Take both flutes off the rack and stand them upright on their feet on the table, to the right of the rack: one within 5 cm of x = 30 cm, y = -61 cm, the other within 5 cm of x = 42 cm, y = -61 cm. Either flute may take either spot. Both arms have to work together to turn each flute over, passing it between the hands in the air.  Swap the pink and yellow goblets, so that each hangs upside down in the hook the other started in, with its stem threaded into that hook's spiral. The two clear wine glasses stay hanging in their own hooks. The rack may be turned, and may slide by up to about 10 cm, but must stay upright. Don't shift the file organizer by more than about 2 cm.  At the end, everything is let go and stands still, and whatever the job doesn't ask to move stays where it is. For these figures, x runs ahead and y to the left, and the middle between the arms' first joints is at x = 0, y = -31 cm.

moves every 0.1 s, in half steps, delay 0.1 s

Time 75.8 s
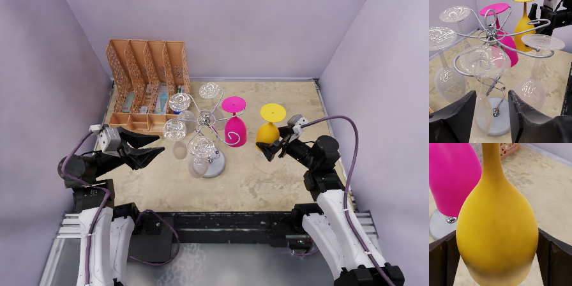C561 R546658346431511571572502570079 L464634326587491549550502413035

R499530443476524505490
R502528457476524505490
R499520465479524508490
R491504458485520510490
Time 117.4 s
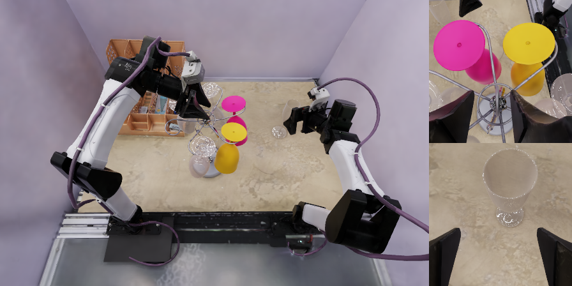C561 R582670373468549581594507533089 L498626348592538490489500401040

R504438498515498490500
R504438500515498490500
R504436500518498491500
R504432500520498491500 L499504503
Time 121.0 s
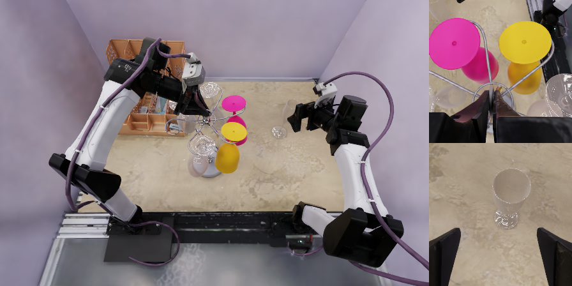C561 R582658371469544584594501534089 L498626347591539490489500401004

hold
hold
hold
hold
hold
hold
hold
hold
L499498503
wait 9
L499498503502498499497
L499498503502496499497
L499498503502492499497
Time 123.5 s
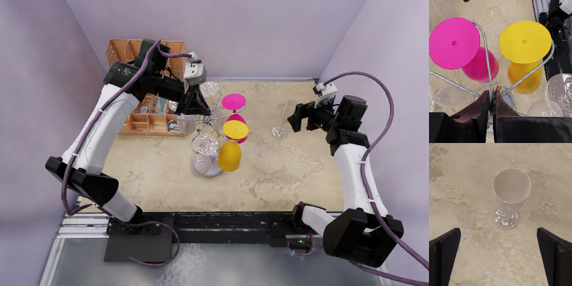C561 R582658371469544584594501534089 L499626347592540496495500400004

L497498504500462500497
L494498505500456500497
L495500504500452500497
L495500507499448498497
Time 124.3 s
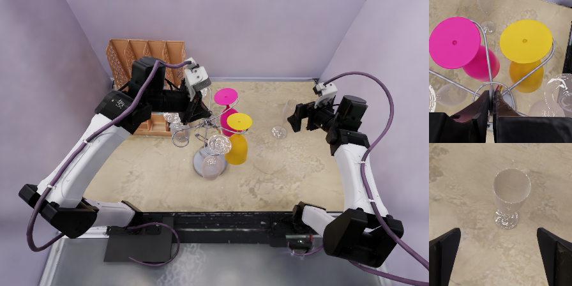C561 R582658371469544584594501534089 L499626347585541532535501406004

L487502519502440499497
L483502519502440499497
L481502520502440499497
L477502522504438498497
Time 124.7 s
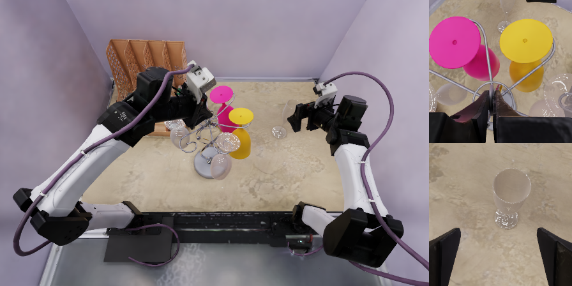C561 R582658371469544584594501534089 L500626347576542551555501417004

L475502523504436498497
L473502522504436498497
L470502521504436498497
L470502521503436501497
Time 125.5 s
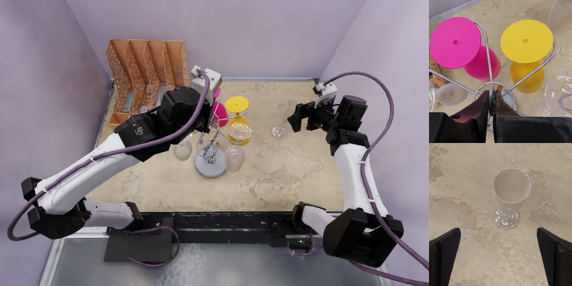C561 R582658371469544584594501534089 L501626348543541581588502452004

L463502515502440504497
L461502512502444504497
L460502508503450505497
L461502506503456505497
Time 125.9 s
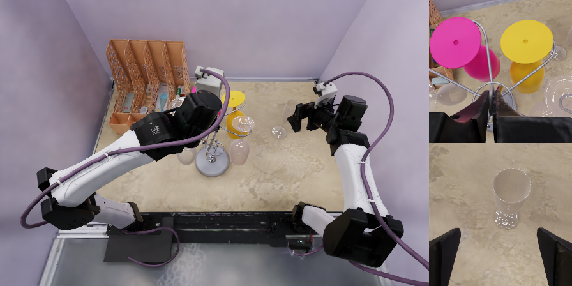C561 R582658371469544584594501534089 L501626350523541588596502474004

L464500504503462505497
L466502503503470505497
L467500500502476508497
L469502499502482508497
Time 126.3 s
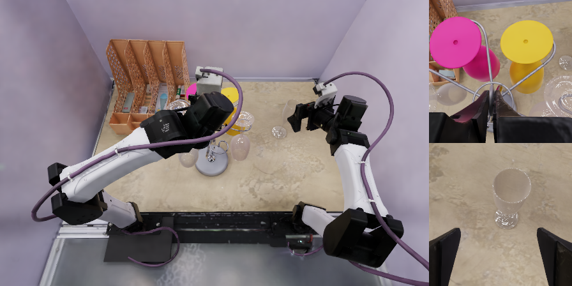C561 R582658371469544584594501534089 L500626351512540591599501487004

L472500498502486508497
L472500498502490508497
L475500499503492510497
L479500497503494510497
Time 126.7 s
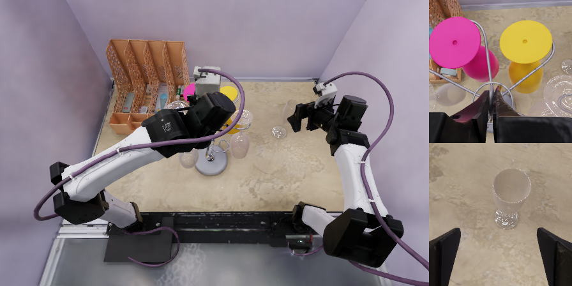C561 R582658371469544584594501534089 L499626351508540591600500491004

L481500498501496511497
L486502498500498509497
L488502499500498509497
L491502500501500506497
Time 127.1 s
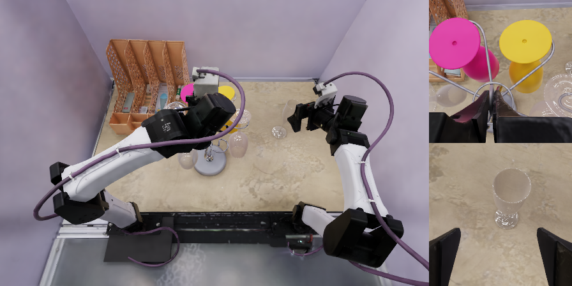C561 R582658371469544584594501534089 L498626351505540592600501494004

L493500499
L496500500
L496500500
L496500500
L496500500
L496500500
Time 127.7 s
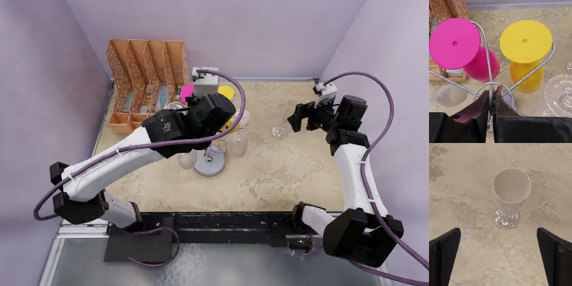C561 R582658371469544584594501534089 L497626351505540592600502494004

L496500500
hold
hold
hold
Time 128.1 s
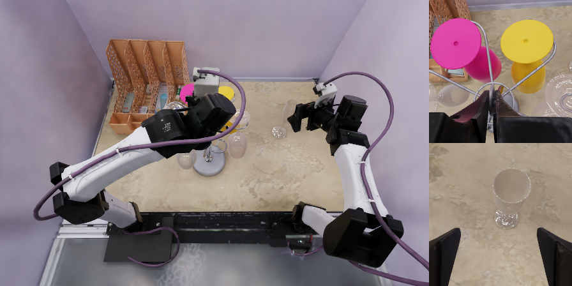C561 R582658371469544584594501534089 L497626351504540592600504493004

hold
hold
L500500500499500498527
L500502500500500500527
L502502499499500498523
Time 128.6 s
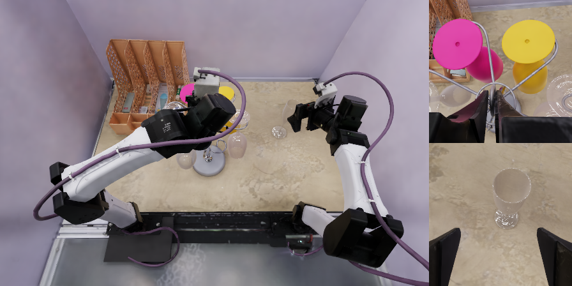C561 R582658371469544584594501534089 L496626351503539592600507494017

L513506498497502493500
L520512499494504492500
L520514499494504492500
L521514499494504492500
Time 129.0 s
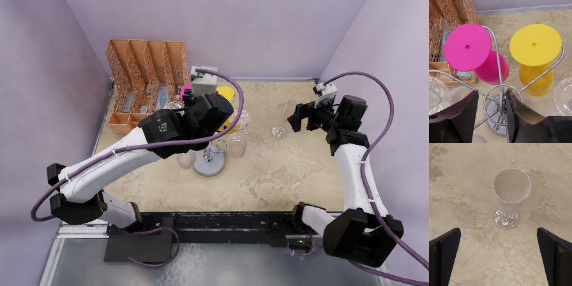C561 R582658371469544584594501534089 L494625351502538593600508495030

L517500485495504494500
L514484473496502495500
L498460459500508496500
L486438447505512493500
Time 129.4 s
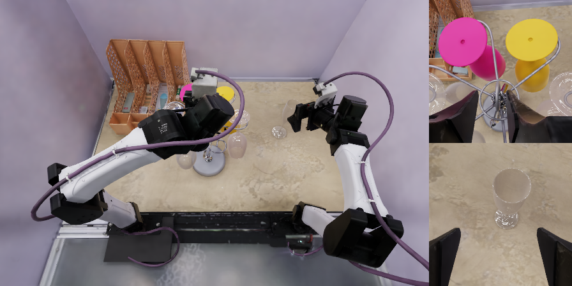C561 R582658371469544584594501534089 L496625348504540592600505493030

L453440458511522490506
L424440470515532486506
L405454486519538484500
L409462499521542483500
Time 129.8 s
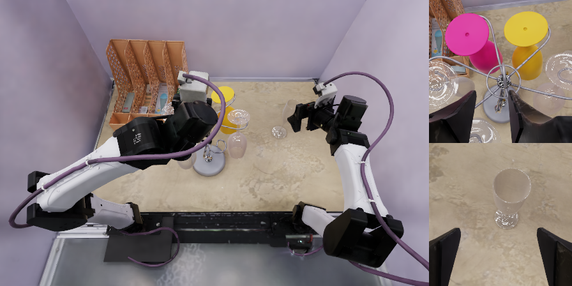C561 R582658371469544584594501534089 L489620341516538591598502482035

L444470509520538486500
L464484508522544490500
L470494503524550491500
L479496501522544494500
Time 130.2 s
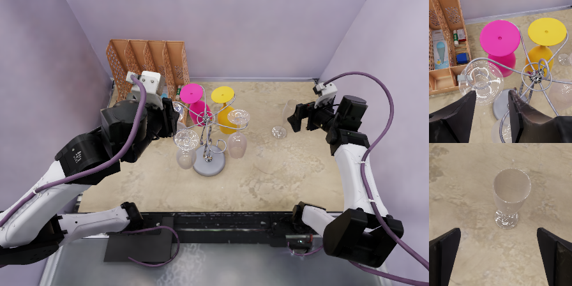C561 R582658371469544584594501534089 L472619342529530591596495471035

L478484486528550489500
L485476478533556486500
L492492479532554489500
L503488474531552492500
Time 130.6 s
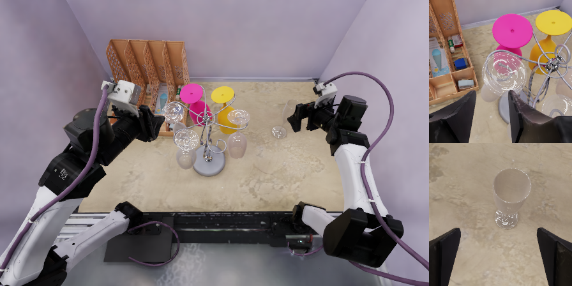C561 R582658371469544584594501534089 L460623342541522589591492460035

L526476472531554492500
L526478476531552494500
L510494484530552492500
L506504484534558493500
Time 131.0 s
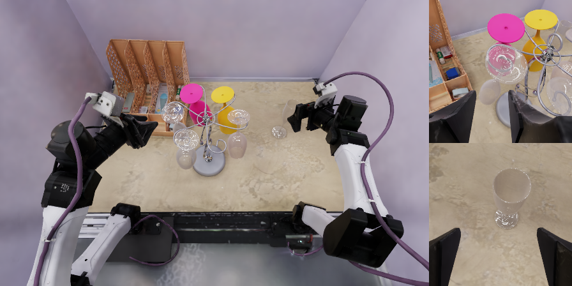C561 R582658371469544584594501534089 L458624339555511583584491446035

L511498481531550494500
L526494481530552497500
L533486482530548499500
L523494491529540500500
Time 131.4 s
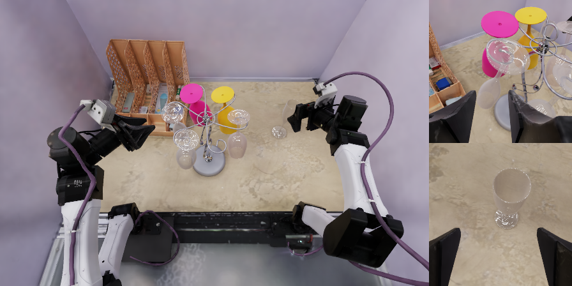C561 R582658371469544584594501534089 L456628339568501573573492432035

L512504501522530500500
L508500503518524500500
L507498501516520501500
L505498502514516502500
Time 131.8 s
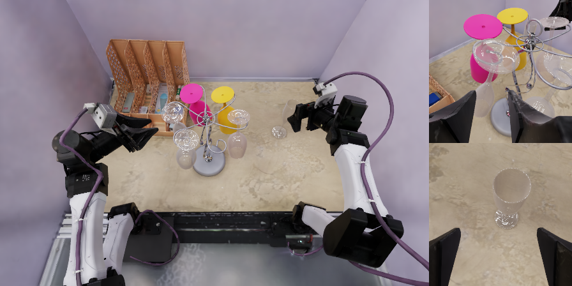C561 R582658371469544584594501534089 L458630339577495563563496422035

L504502505514514502500
L502508508512512501500
L502508508509508500500
L500502504507506501500
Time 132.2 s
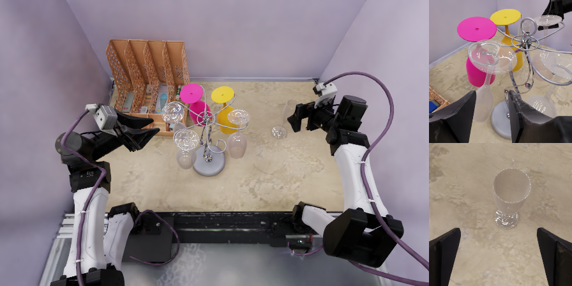C561 R582658371469544584594501534089 L459632340581492557558499418035

L498494501507502501500
L498496501
hold
L497502504
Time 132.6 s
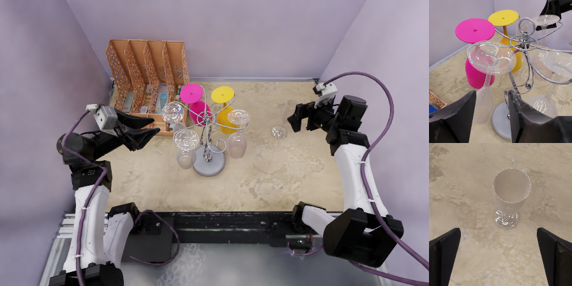C561 R582658371469544584594501534089 L459631340582491556556501417035

L497504504
L496502502
L498504501
L498502501
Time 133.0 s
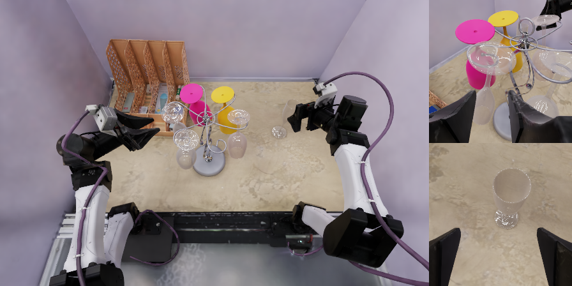C561 R582658371469544584594501534089 L459631340582490556556503417035

hold
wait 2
L503508505505498497500
L506516508511496495500
L511528515521490492500
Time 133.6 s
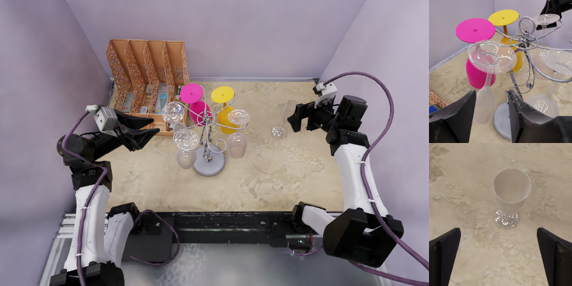C561 R582658371469544584594501534089 L458633340582490556556502417035

L514528520530484488500
L517524523540480486500
L514516524548476484500
L518506533550476485500
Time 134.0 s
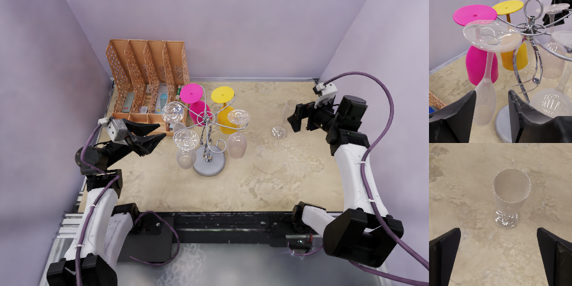C561 R582658371469544584594501534089 L461643343580483558559504420035

L520494537551476487500
L514474529547478491500
L509460524541480494500
L509448518538482495500
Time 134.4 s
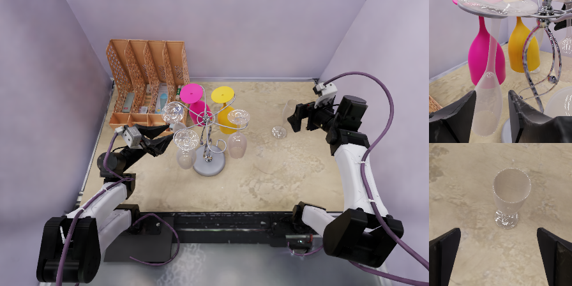C561 R582658371469544584594501534089 L466652348575473561565507424035

L516456519530488497500
L515470522519490498500
L511468519517492499500
L510462517517492499500
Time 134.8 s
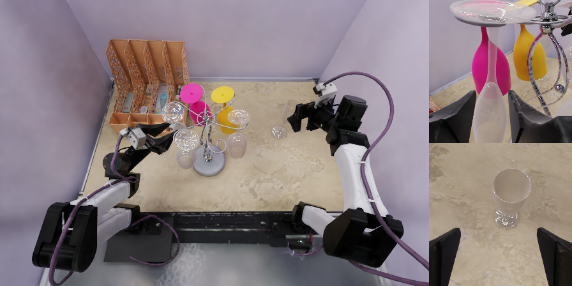C561 R582658371469544584594501534089 L469651351572469561567512427035

L513460518519494498500
L516458519517494499500
L514458520517494499500
L510454515520496499500
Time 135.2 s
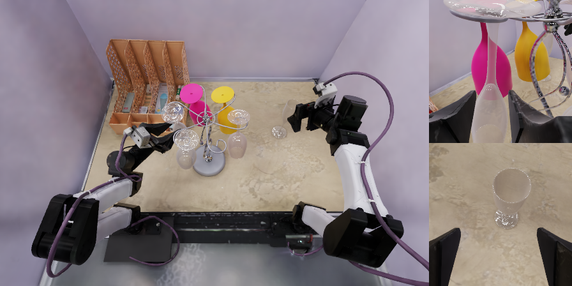C561 R582658371469544584594501534089 L471652352572468562568512428035

L506458513517496499500
L504460509515496499500
L503458505517496499500
L504456503517498499500
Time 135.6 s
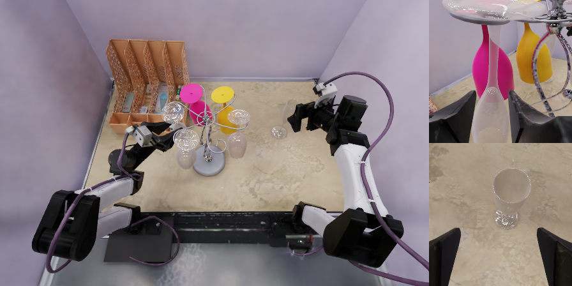C561 R582658371469544584594501534089 L471652354571468563569512428035

L504456503517498499500
L504462503515498499500
L503474501511498499500
L499488498
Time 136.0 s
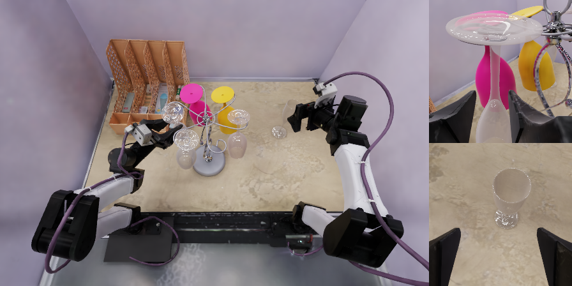C561 R582658371469544584594501534089 L472648355571465561569516429035

L499494498
hold
hold
hold
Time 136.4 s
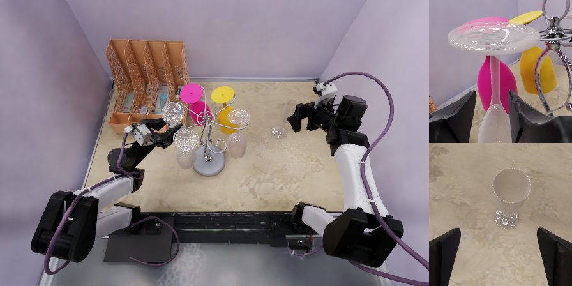C561 R582658371469544584594501534089 L472646354570463561570518430035

hold
hold
L500502500498500501464
L500502500498500501464
L500502500498500501477
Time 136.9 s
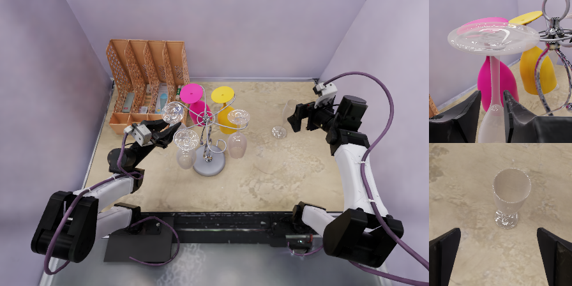C561 R582658371469544584594501534089 L472646354570463561570518430017

L501504502497500499489
L501504502497500499489
L501504502497500499489
hold
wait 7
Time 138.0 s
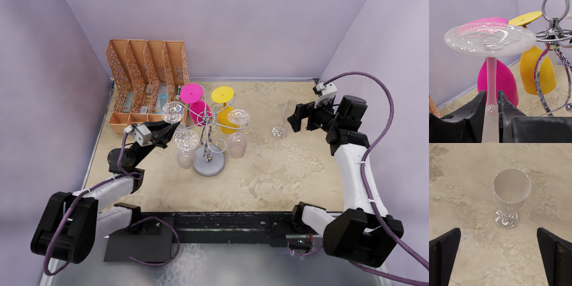C561 R582658371469544584594501534089 L472646354570463561570518430011

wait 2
L501494497
L504484494
L494480496497500504490
L485478501497500504490
L478480506498500505490
L480490509498502505490
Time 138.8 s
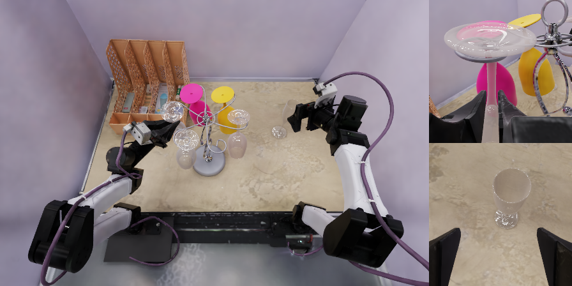C561 R582658371469544584594501534089 L471644354570465562570516430011

L485494510498504505490
L490492507500506504490
L495492509502506504490
L497490508502506504490
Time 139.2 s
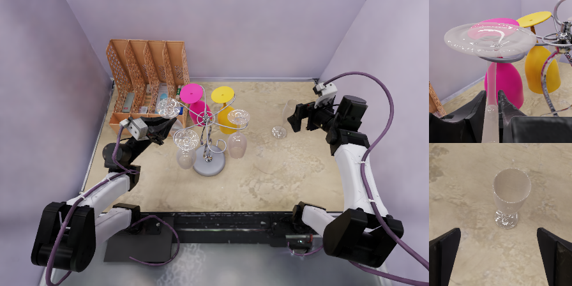C561 R582658371469544584594501534089 L469644357571467563570516430011

L499490507502506504490
L501486506504506503490
L503486507504506503490
L508490507501506502490
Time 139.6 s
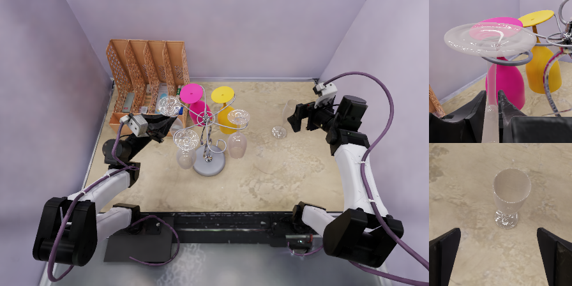C561 R582658371469544584594501534089 L469644358572469562568515429011

L509488505
L511488504503506501490
L510488502503506501490
L512490503503506501490
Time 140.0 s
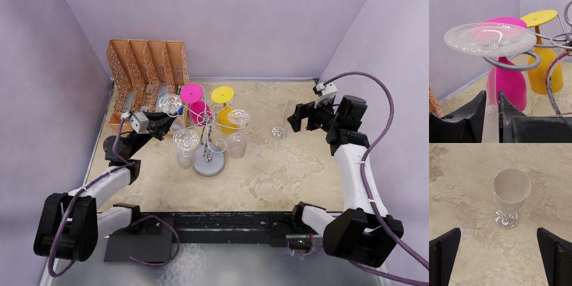C561 R582658371469544584594501534089 L470644360573470562568515428011

L513488500503506501490
L515488499503506501490
L516488497
L516490497
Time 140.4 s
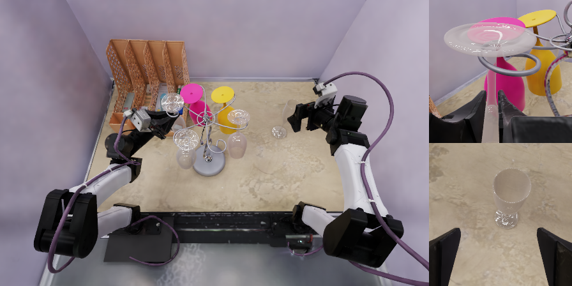C561 R582658371469544584594501534089 L472644361574471561566514426011

L515490495503504501490
L513488496
L513488494503504501490
L512486492
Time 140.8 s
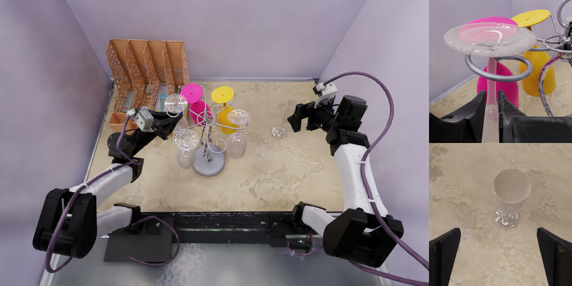C561 R582658371469544584594501534089 L474644360575472559564512424011

L513486489504504500490
L511486486
L514488482504504500490
L514490482
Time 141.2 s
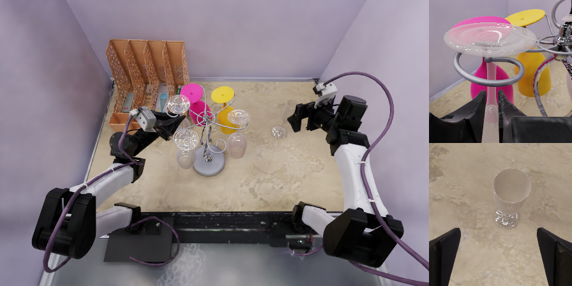C561 R582658371469544584594501534089 L476645359577473558563511423011

L515490480504504500490
L514492478504504500490
L514494473
L514496469504504500490
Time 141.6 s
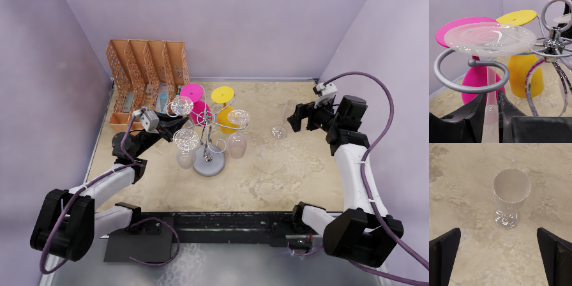C561 R582658371469544584594501534089 L479645357578473556561510421011

L507498463
L499504461502502504490
L487510460
L482512462498498505490
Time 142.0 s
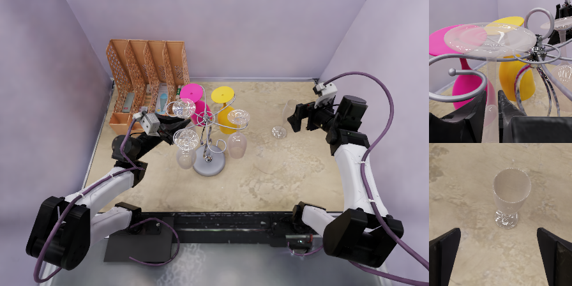C561 R582658371469544584594501534089 L481643353579472555559510420011

L476516465496498506490
L475522470495500507490
L472526474495500507490
L468528475493500508490
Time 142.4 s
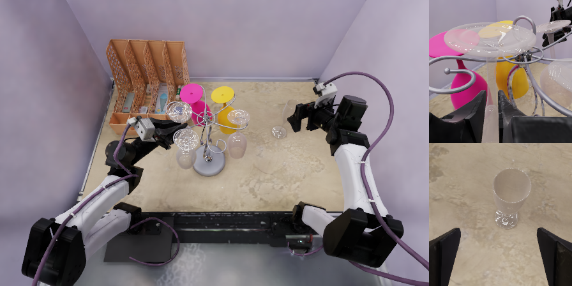C561 R582658371469544584594501534089 L478641348579472555560511420011

L470530474493502508490
L469526473493502508490
L468526480492502506490
L466530485490502507490
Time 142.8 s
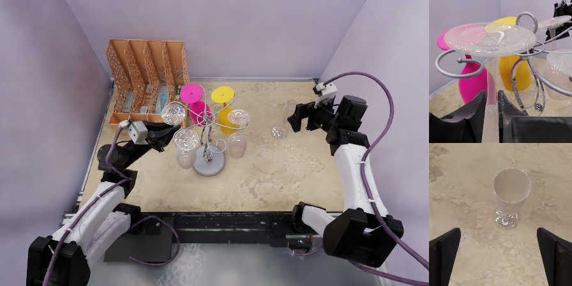C561 R582658371469544584594501534089 L473640346578473557561512422011

L466530494490504507490
L467530500490504507490
L480526496492506506490
L483520497494506505490
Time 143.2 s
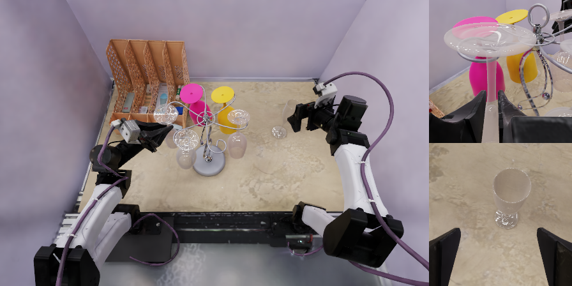C561 R582658371469544584594501534089 L467642347577477560563511423011

L485512496498506505490
L480508501
L482504500500502504490
L485496496
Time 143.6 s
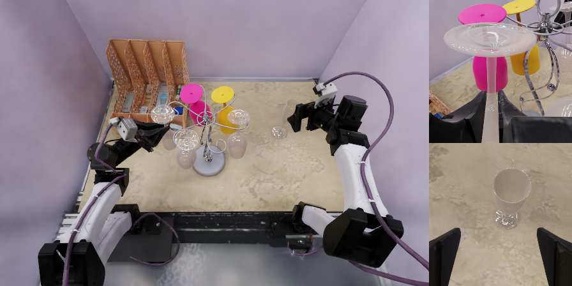C561 R582658371469544584594501534089 L464645348577481561563508423011

L484490494504502505490
L482490495504502505490
L485488496504502505490
L491488495506504504490
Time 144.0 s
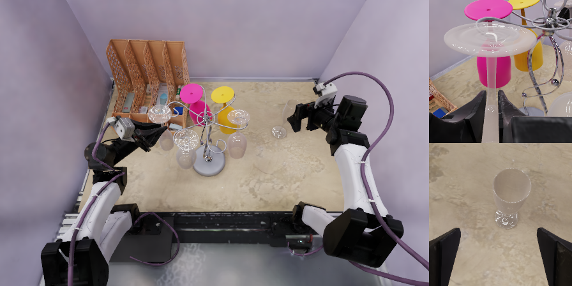C561 R582658371469544584594501534089 L461646349577482562563507423011

L497488495506504504490
L499488494506504504490
L499486494508502503490
L497484495508502503490
